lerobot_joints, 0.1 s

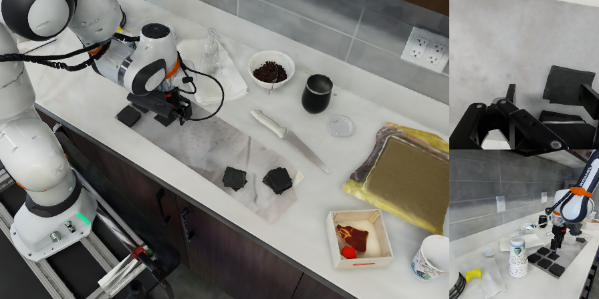R joints -4 6 9 -157 -6 164 -7, 396 40 26, 1 0 -100, -29 96 -1, 72. Camera -50 -661 1043, 39 41 -82, 72 -69 0
{"j1.pos": -4.3, "j2.pos": 6.1, "j3.pos": 8.8, "j4.pos": -156.9, "j5.pos": -5.7, "j6.pos": 163.7, "j7.pos": -7.0, "grip.pos": 86}

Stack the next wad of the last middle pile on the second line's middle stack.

{"j1.pos": -9.5, "j2.pos": 2.0, "j3.pos": 7.2, "j4.pos": -158.3, "j5.pos": -2.3, "j6.pos": 160.5, "j7.pos": -21.5, "grip.pos": 85}
